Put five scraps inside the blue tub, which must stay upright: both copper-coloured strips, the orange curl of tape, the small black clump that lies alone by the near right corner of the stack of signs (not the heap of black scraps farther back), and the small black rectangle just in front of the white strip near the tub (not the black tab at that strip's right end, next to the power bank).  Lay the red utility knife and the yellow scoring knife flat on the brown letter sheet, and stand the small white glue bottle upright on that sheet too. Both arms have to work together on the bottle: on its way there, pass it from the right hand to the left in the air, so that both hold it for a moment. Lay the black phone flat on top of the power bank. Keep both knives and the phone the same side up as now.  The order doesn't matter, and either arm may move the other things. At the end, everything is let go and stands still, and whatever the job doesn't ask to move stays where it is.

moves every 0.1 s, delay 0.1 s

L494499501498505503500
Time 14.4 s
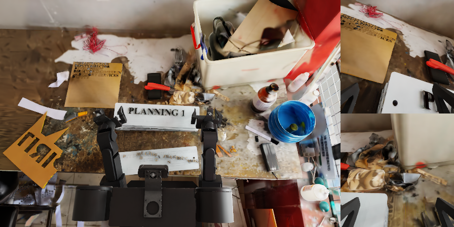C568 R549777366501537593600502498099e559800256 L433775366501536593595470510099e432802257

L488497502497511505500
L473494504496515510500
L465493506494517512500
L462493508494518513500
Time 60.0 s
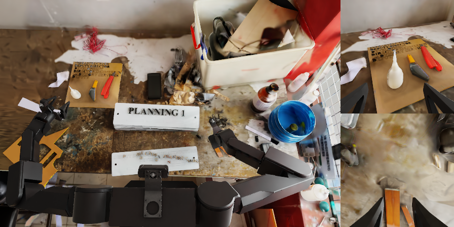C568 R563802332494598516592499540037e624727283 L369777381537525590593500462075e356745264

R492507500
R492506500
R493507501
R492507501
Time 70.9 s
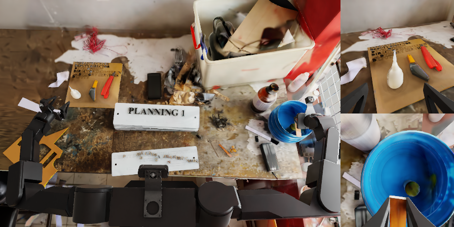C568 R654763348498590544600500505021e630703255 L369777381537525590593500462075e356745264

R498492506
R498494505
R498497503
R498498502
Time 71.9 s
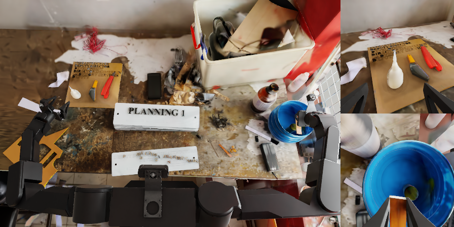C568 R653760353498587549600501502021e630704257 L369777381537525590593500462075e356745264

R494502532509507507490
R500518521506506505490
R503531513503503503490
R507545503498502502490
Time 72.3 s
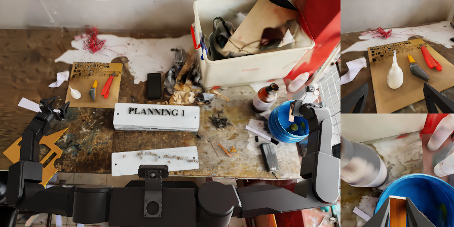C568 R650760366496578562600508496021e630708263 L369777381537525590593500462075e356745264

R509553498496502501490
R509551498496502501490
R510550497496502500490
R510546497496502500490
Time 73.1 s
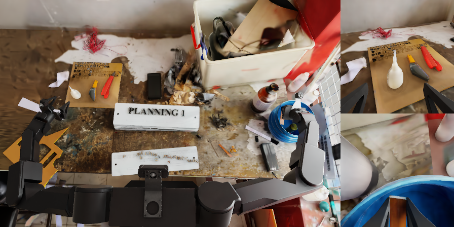C568 R653787371495578562599510496021e627718276 L369777381537525590593500462075e356745264

R506518495498502501490
R505512495498502500515
R505509494498501500515
R503508493498501500513
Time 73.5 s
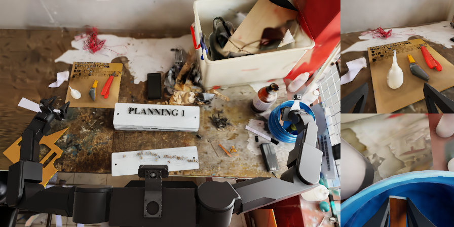C568 R653790371495579562599510496027e626721278 L369777381537525590593500462075e356745264

R504508494
R502507494
R501507494
R502506495
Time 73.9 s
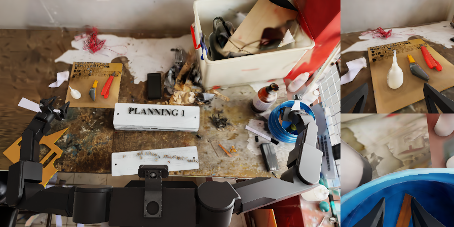C568 R654791370495579561599510495034e626721277 L369777381537525590593500462075e356745264

R501503497
R502501498
R501501498
R501501499
R501501498
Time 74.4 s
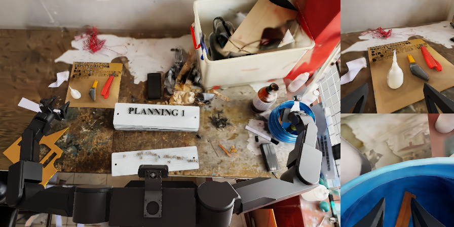C568 R654792369495580560599510495034e626722277 L369777381537525590593500462075e356745264

R501499499
hold
R499485498
R497471496
R494446495
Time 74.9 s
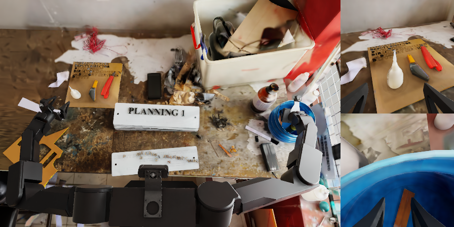C568 R654792368496581558599510493034e627720276 L369777381537525590593500462075e356745264

R494430494503499500500
R491424498505498500500
R487430498505497500500
R476447494502494499500
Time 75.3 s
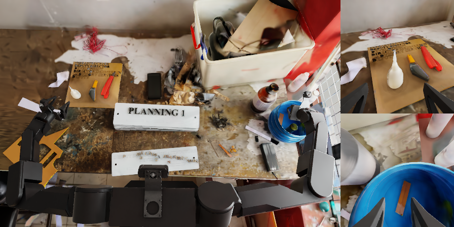C568 R654770364497582558599510492034e630711266 L369777381537525590593500462075e356745264

R468458489500491498500
R453473482497486497500
R443483478495483496500
R435492475494481495500
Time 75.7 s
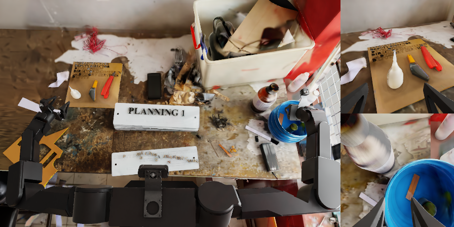C568 R642759358493585553600506503034e630705257 L369777381537525590593500462075e356745264

R434498473493481494500
R436509470492481494500
R438517471492482495500
R441528469491483495500
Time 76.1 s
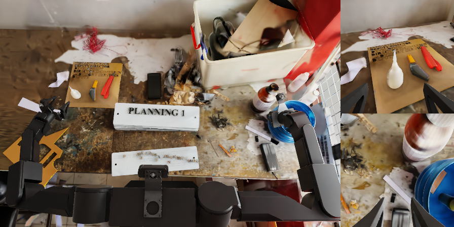C568 R618759349487590542597502526034e630701252 L369777381537525590593500462075e356745264

R442531469491483495500
R443532469491483495500
R441532471492483496500
R438533472492482497500
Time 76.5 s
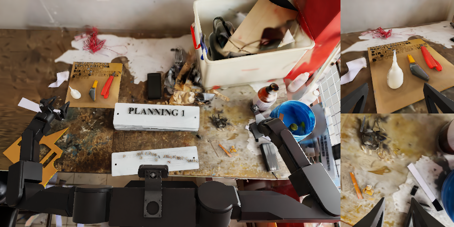C568 R600771338489595529590498543034e630702254 L369777381537525590593500462075e356745264

R437533472491482498500
R446530476493485498500
R454528479495487499500e498529521
R466526483496491500496e498527515
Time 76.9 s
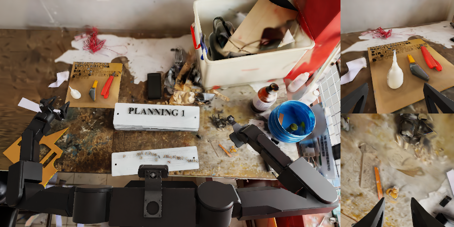C568 R581784329490598516581498559034e630709262 L369777381537525590593500462075e356745264

R474524489498495501500
R485516497500497501495
R488515496500497501500
R493513496
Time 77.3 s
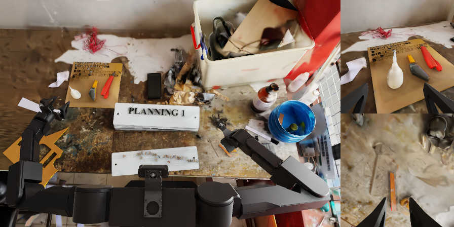C568 R574792326490599513577500563029e629716266 L369777381537525590593500462075e356745264

R493509497
R495505499
R495503499
R496502500
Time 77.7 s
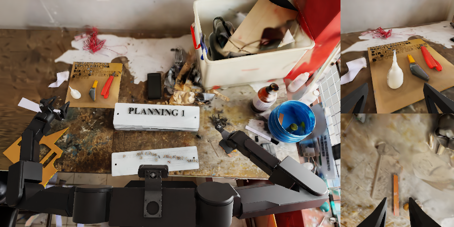C568 R573795325489599513577500564028e629718267 L369777381537525590593500462075e356745264

R496501499
R496501499
R496501500
R497501500
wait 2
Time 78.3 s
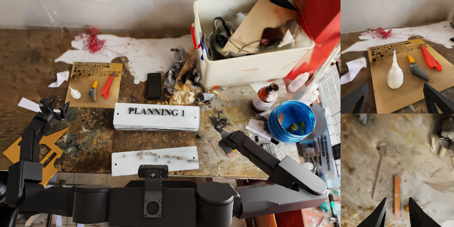C568 R572795325489599513576500565028e629719268 L369777381537525590593500462075e356745264

hold
R499510501
R497519502499501500500
R496523500
R500521502
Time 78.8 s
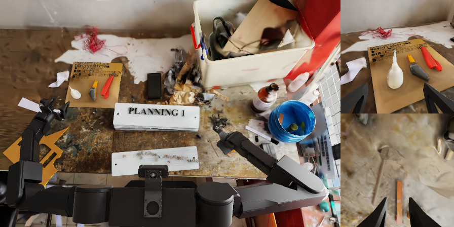C568 R570799325488598513576500565028e628721269 L369777381537525590593500462075e356745264

R504516502
R504514501
R503510501
R503508501
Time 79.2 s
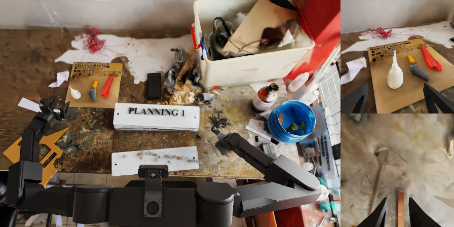C568 R570805326488599513576501565028e628725271 L369777381537525590593500462075e356745264

R503505502
R503503501
R503503501500501500490
R503503501500501500490
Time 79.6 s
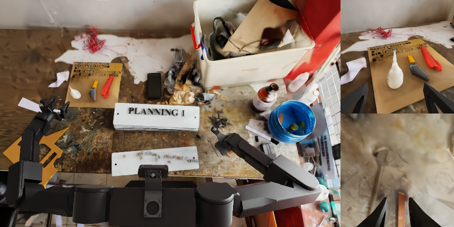C568 R570806326488599513576501565026e627725272 L369777381537525590593500462075e356745264

R504503500500501499487
R504502501500501499492
R502501500500501500486
R502501501500501500491
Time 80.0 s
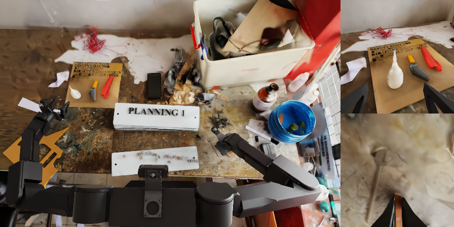C568 R570807326489598513576500564008e627725271 L369777381537525590593500462075e356745264

R502501500499501500494
R502501500499501500494
R502501501500501500494
R502501501
R502501500
R502501500
R502501500
R502501500
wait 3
R501486500
R502472500
R507457507503501501494
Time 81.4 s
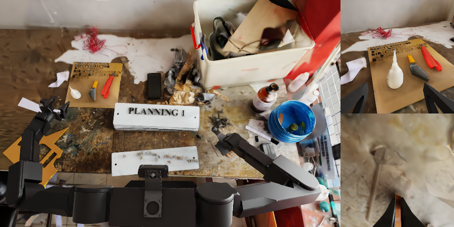C568 R571806325489599510578502563007e628724271 L369777381537525590593500462075e356745264

R515445514507502502494
R530446521509505502494
R539452523509507502494
R548456528510510501494
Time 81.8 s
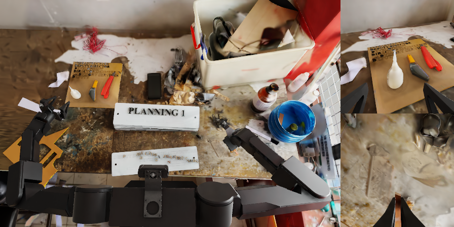C568 R578791329485598514581504559007e630714264 L369777381537525590593500462075e356745264

R553456530510512502494
R553456528509511502494
R554455528509511501494
R552455529509512502494
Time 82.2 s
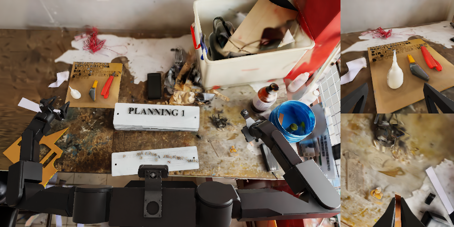C568 R596777338484595525588503548007e630706257 L369777381537525590593500462075e356745264

R552454528509512502494
R554459528510513503494
R557462528511513503494
R560473528510515503494
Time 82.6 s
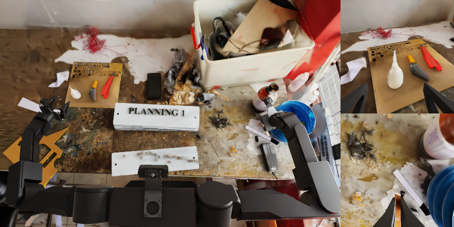C568 R616765348484592536594503534007e630704255 L369777381537525590593500462075e356745264

R559479531511516505494
R551489531511513506494
R545493531510512506494
R538503525508510504494
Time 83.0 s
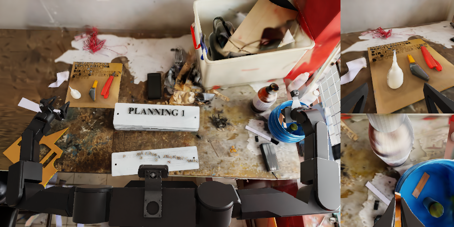C568 R639761357488586549599505515007e630707258 L369777381537525590593500462075e356745264

R530510522507508503494e498523519
R519523515503504501494e497523517
R508533511
R504538508
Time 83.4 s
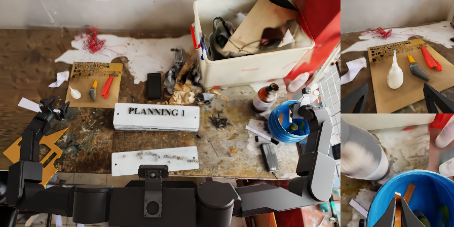C568 R650766365490581557599508507007e629715265 L369777381537525590593500462075e356745264

R505537507
R505538507
R505538507
R504533506
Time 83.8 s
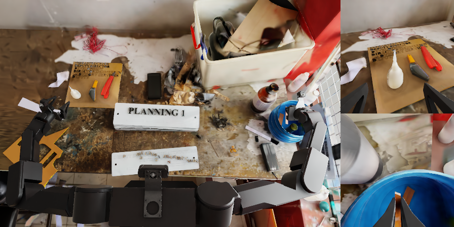C568 R653781367489581557599508507007e628722272 L369777381537525590593500462075e356745264

R504527506
R503517507
R502510508
R500501510
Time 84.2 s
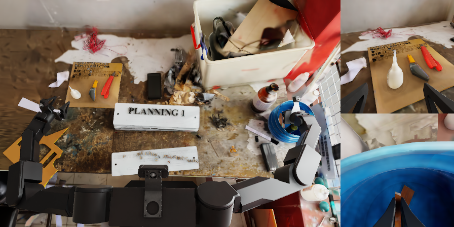C568 R655794367490583555599509506007e625728279 L369777381537525590593500462075e356745264

R499499509
R497496508502499499515
R496493508502498499515
R494492508502497499512
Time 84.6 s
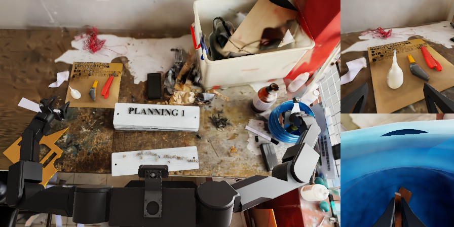C568 R656796367490583556600508505013e624729281 L369777381537525590593500462075e356745264

R495492508
R495492508
R495492508
R495493507
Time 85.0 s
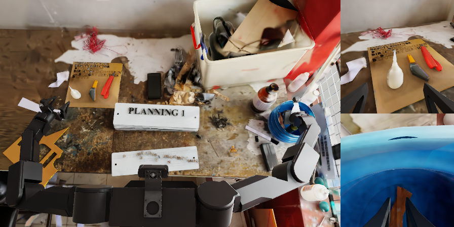C568 R656796368490583556600508506020e624729281 L369777381537525590593500462075e356745264

R496496505
R496498503
R496499503
R497499502
